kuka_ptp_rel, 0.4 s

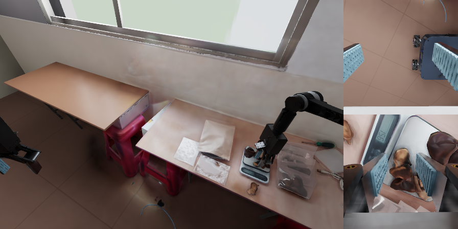R joints -14 44 -63 86 77 -73, 554 -426 71, 0 0 -100, 100 1 0, 38. L joints -22 6 -110 80 -111 152, 364 445 315, -3 1 -100, 1 -100 -1, 84. Torso joints 135. Base. Camera 107 4 764, 75 -1 -66, -1 -100 0

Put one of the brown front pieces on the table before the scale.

R: PTP_REL {A1 -2.33, A2 1.30, A3 1.93, A4 -0.55, A5 -2.35, A6 -1.32}
R: GRIP(38.7)
